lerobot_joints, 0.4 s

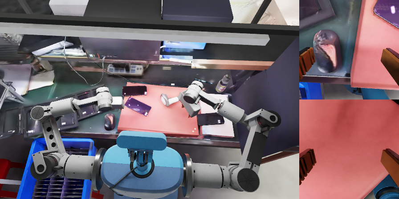R joints 15 68 -84 -82 -95 -59, 394 -233 126, 0 0 -100, -87 -50 0, 68. L joints -23 64 -99 -97 92 -78, 378 213 145, 17 -1 -99, 7 -100 2, 68. Camera -95 -32 1151, 48 3 -88, 6 -100 0
{"right_j1.pos": 15.0, "right_j2.pos": 67.6, "right_j3.pos": -83.6, "right_j4.pos": -81.8, "right_j5.pos": -94.6, "right_j6.pos": -58.6, "right_grip.pos": 100, "left_j1.pos": -23.2, "left_j2.pos": 63.8, "left_j3.pos": -99.5, "left_j4.pos": -97.3, "left_j5.pos": 92.1, "left_j6.pos": -77.6, "left_grip.pos": 100}

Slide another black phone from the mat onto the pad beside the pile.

{"right_j1.pos": 15.0, "right_j2.pos": 67.6, "right_j3.pos": -83.6, "right_j4.pos": -81.8, "right_j5.pos": -94.6, "right_j6.pos": -58.6, "right_grip.pos": 100, "left_j1.pos": -19.3, "left_j2.pos": 79.6, "left_j3.pos": -76.9, "left_j4.pos": -94.6, "left_j5.pos": 89.2, "left_j6.pos": -62.0, "left_grip.pos": 100}
